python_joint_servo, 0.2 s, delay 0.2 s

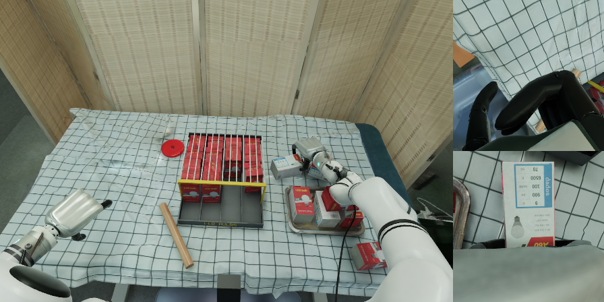R joints 59 -105 2 -17 -81 25 21, 597 -271 48, 4 28 -96, 96 24 11, 57, tips -13 88 127, -26 137 140, -30 84 91, -39 83 66, -55 82 58. L joints -28 -60 30 -103 89 93 38, 281 357 168, 21 -7 -98, 84 -49 22, 84, tips 2 74 138, 15 148 148, 20 81 84, 34 84 73, 49 86 63. Camera -44 12 827, 66 -1 -75, 1 -100 2
right.servo_j([1.022, -1.839, 0.037, -0.297, -1.406, 0.445, 0.363])
right.gripper.move(0.057)
right.move_thumb(-0.013, 0.088, 0.127)
right.move_index(-0.026, 0.137, 0.140)
right.move_middle(-0.030, 0.084, 0.091)
right.move_ring(-0.039, 0.083, 0.066)
right.move_little(-0.055, 0.082, 0.058)
left.servo_j([-0.481, -1.041, 0.531, -1.796, 1.559, 1.618, 0.662])
left.gripper.move(0.084)
left.move_thumb(0.002, 0.074, 0.138)
left.move_index(0.015, 0.148, 0.148)
left.move_middle(0.020, 0.081, 0.084)
left.move_ring(0.034, 0.084, 0.073)
left.move_little(0.049, 0.086, 0.063)

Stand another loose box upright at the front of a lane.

right.servo_j([0.984, -1.617, 0.161, -0.693, -1.241, 0.462, 0.005])
right.gripper.move(0.046)
left.gripper.move(0.089)
